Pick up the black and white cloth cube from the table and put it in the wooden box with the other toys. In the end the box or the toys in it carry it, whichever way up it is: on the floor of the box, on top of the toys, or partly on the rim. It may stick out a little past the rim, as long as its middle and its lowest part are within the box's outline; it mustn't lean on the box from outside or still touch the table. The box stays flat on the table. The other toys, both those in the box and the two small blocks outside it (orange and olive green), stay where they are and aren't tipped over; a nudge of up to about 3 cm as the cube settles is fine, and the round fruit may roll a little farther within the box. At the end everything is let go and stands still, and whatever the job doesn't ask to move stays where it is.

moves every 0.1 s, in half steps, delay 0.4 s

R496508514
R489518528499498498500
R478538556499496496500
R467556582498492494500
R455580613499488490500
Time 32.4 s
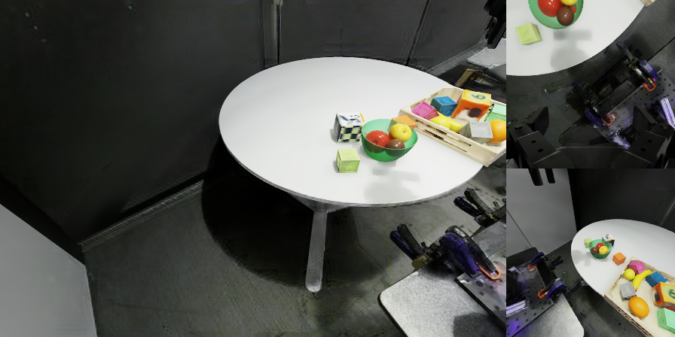C545 R599544347501600499595499470085

R445598636498484486500
R439614652499480482500
R436624662498478480500
R433630667498476478500
R433636667497474476500
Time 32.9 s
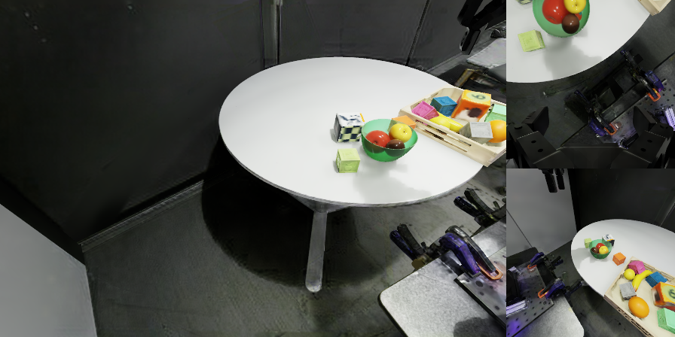C545 R595552359504600498596496474085

R434640664497474476500
R434644662497474476500
R435648660496476478500
R436652655496476478500
R440652648497480482500
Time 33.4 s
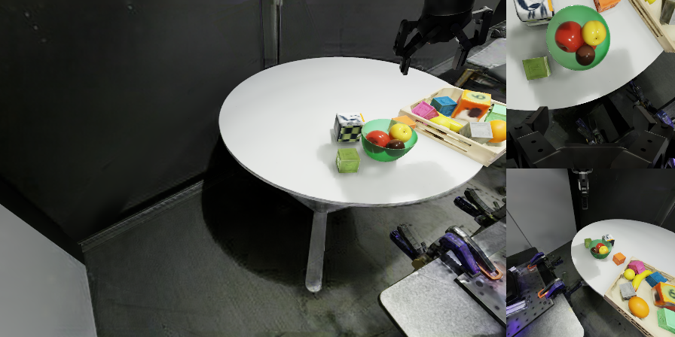C545 R585570383515599499598485485085

R444652639498482484500
R451638620499488488500
R458626601498492492500
R468602578498494494500
R475580557
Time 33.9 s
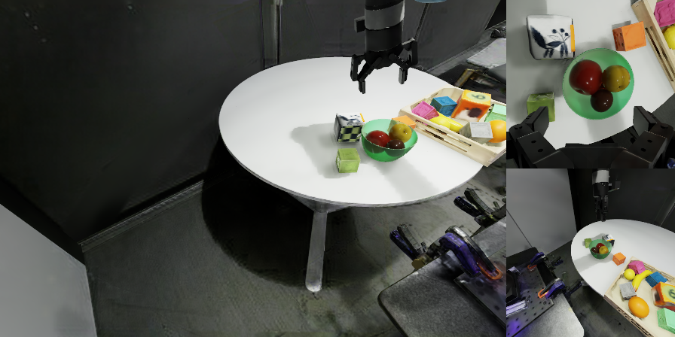C545 R576592407526597500597474497085

R483554536
R490534522
R494520510
R497512503
R498508501
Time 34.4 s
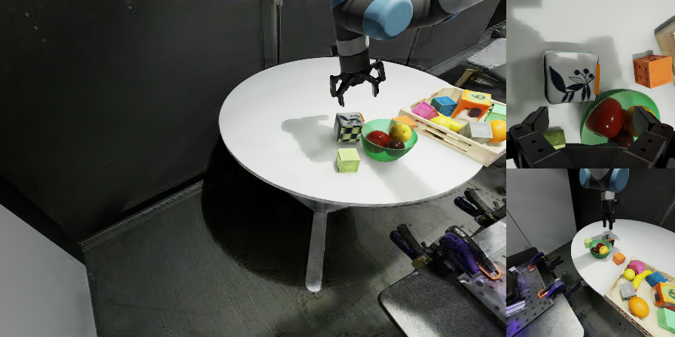C545 R570608421529596500596471501085

R499506498
hold
hold
hold
hold
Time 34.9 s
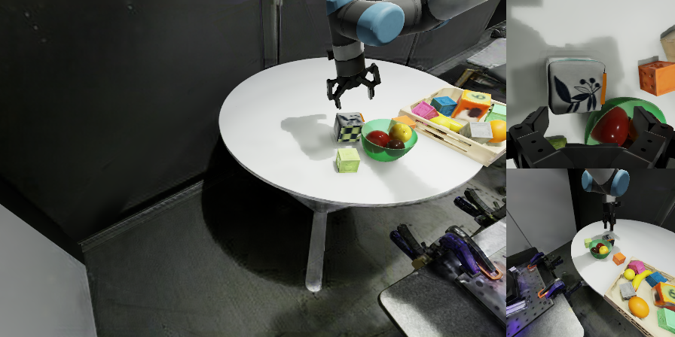C545 R570609422529596500596471501085

hold
R492516509500502500500
R485534519
R487544518
R490548517
R495550512
R500552506
R501550504
R502548501
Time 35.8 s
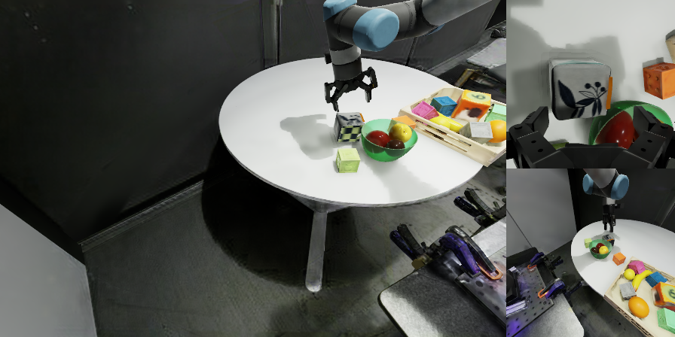C545 R569614423530595500595470501085

R506542500501502504500
R513538501
R516532499501502510500
R519528501500502515500
R516526499500502521500
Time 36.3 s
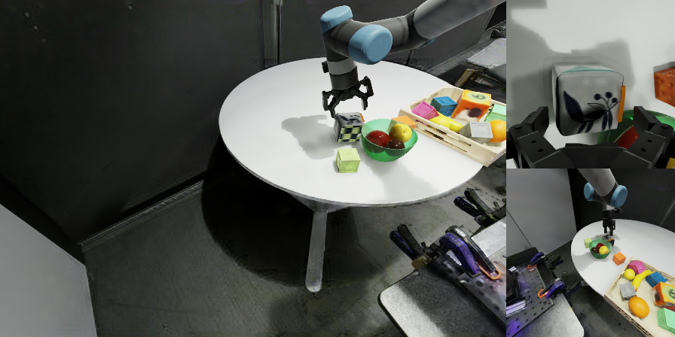C545 R568621424530596500596470501085

R515526500499502525500
R508524500498500530500
R504522501499500534500
R501520502501500533500
R497516503501500533500
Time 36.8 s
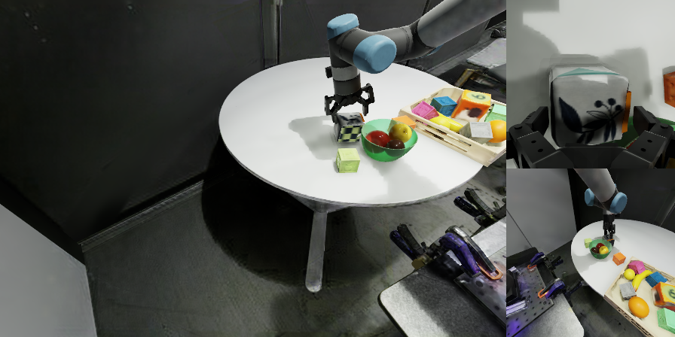C545 R570626424523597500597477500085

R497512503502502529500
R497508503500502523500
R497502503501502516500
R499498502501502510500
R501496502502500506500
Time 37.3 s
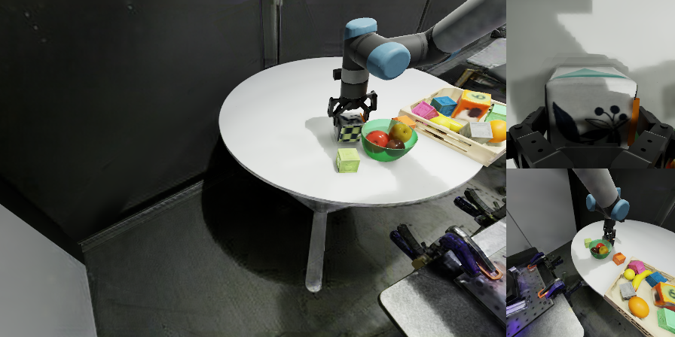C545 R570630424507600499600493500085

R502494501
R502494501
R503494503
R502494501
R501496502
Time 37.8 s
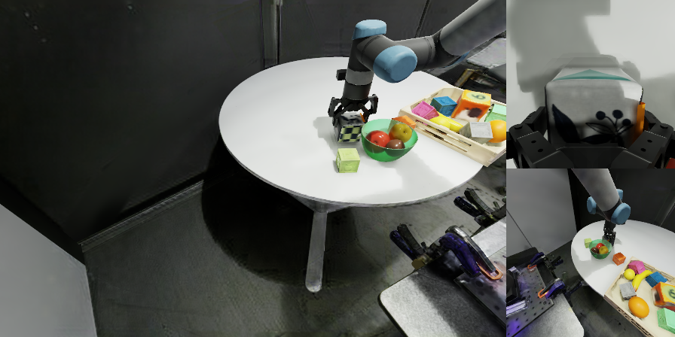C545 R570631424501600499600499500085

hold
hold
hold
hold
R500500500500500500460
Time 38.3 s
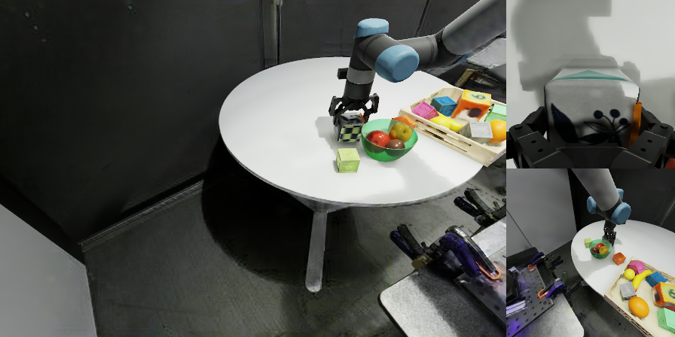C545 R570630424500600500600500500085

R500500500500500500460
R500500500500500500460
hold
R500484500500500500460
R500468500500500500460
R500432500500500500460
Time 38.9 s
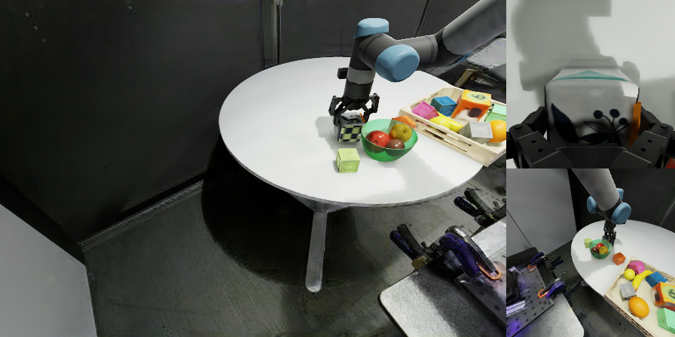C545 R570630424500600500600500500079

R500400500500500500460
R509360504
R519332507
R562336520500508500490
R602348531500514500490
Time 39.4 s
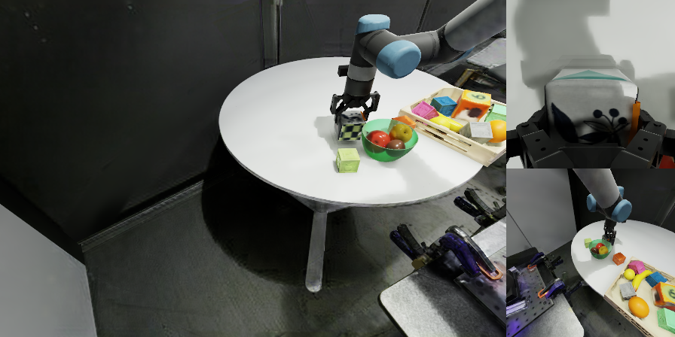C545 R570626424500600500600500500077

R645386542500524500490
R676422550500532500490
R695456557500540500490
R706478558500546500490
R711494561500550500490
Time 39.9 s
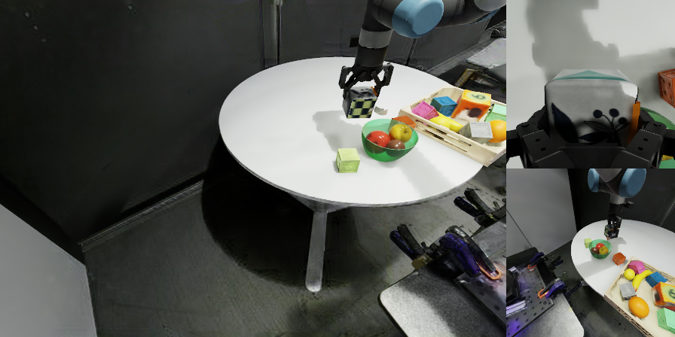C545 R578603426500600500600500497077

R713502560500552500490
R713508560500552500490
R714512560500552500490
R708514557500546500490
R701514555500542500490
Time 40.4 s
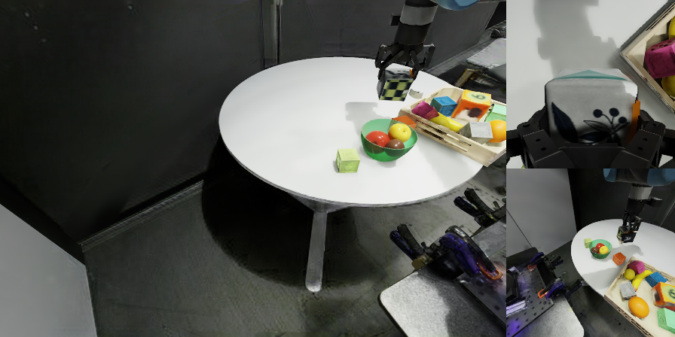C545 R607598435500600500597500475076

R676514548500532500490
R656514543500524500490
R621512532500514500490
R594512525500508500490
R563510515
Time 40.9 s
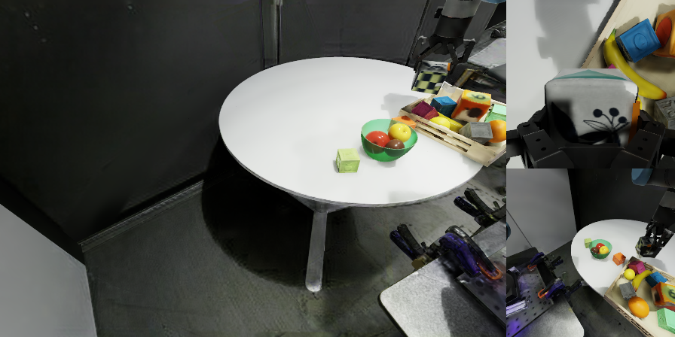C545 R638599444500600500588500452076

R538508510
R523506506
R511506503
R507506502
R504506501
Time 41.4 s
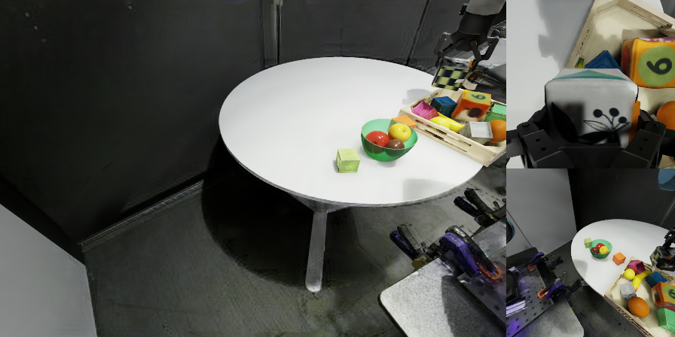C545 R653600448500600500585500447076

R502506501
R502504499
hold
hold
hold
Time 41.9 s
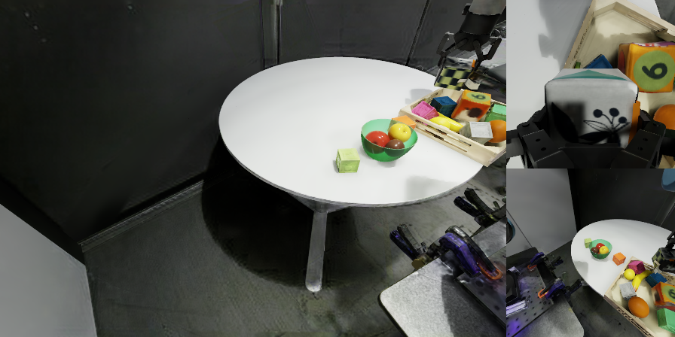C545 R654600448500600500585500447076

hold
R506512500
R515522502
R517548501
R515570502
R510576499
R504574499
R501562498
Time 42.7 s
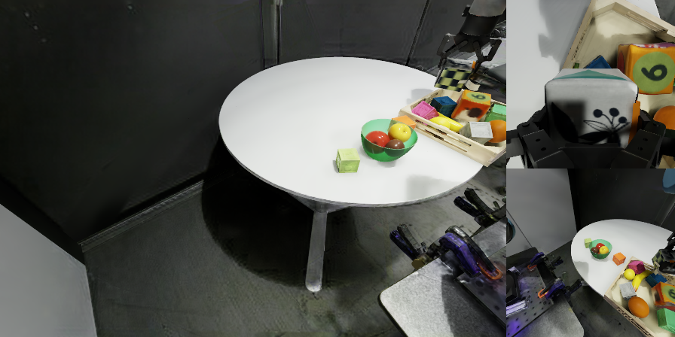C545 R655602448500600500585500447076

R499552498
R499536498
R499524498
R499514498
R499510498
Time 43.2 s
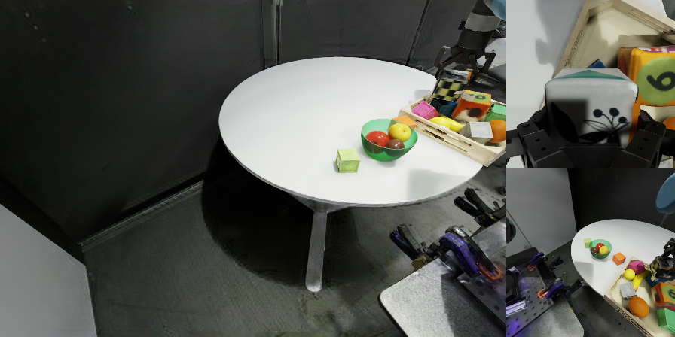C545 R657612449500600500585500447076

R499506498
hold
hold
hold
R500498500500500500514
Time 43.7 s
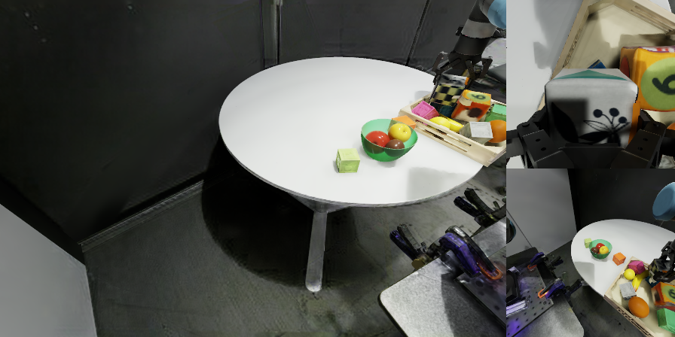C545 R657615448500600500585500447076

R500498500500500500509
R500496500500500500509
R500496500500500500509
R500484500500500500509
R500470500
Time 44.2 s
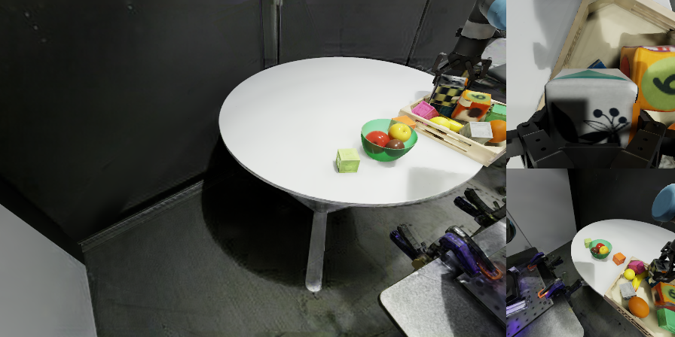C545 R657615448500600500585500447076

R500442500
R501416502
R501392504
R502374506
R502374506
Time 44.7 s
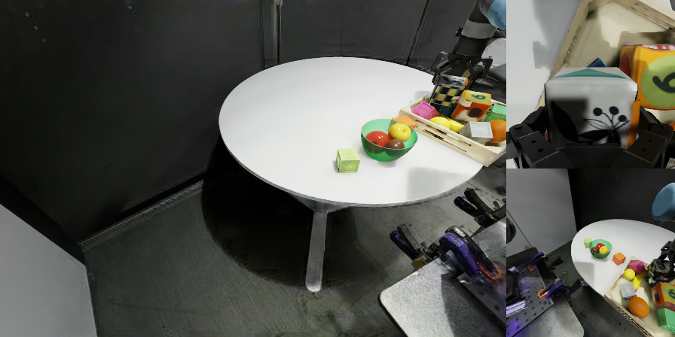C545 R656614448500600499585500447085

R501380504
R501400504
R501418504
R501442504
R501462504
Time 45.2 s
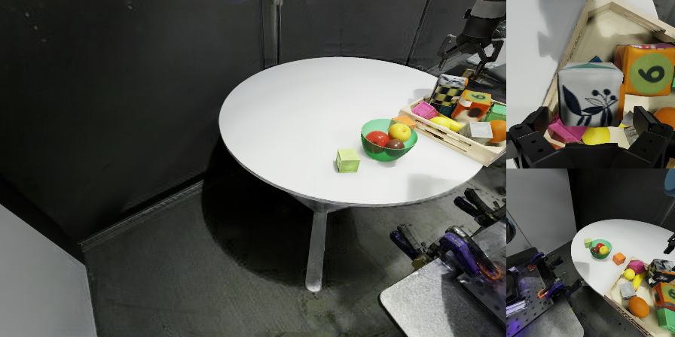C545 R656599448500600499585500447085

R501474504
R501482504
R501486504
R501488504
R501490504
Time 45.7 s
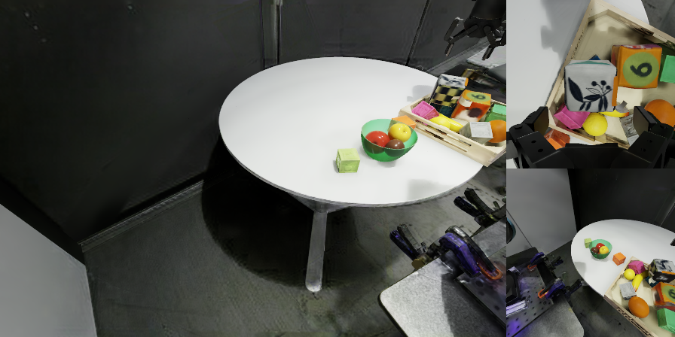C545 R656591448500600499585500447085

R501492504
R501496502
hold
hold
hold
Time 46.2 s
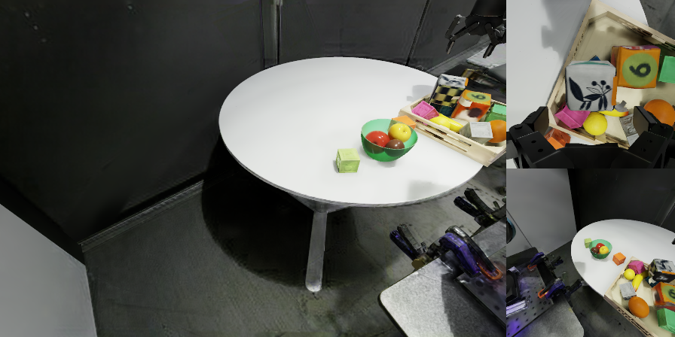C545 R657589448500600500585500447085

hold
hold
hold
hold
hold
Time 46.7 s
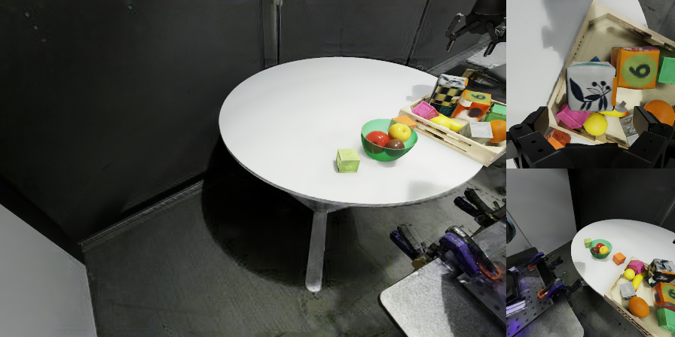C545 R657588448500600500585500447085

hold
hold
hold
hold
hold
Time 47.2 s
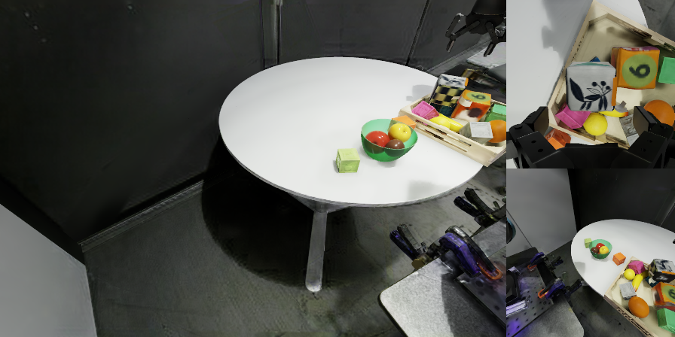C545 R657588448500600500585500447085

hold
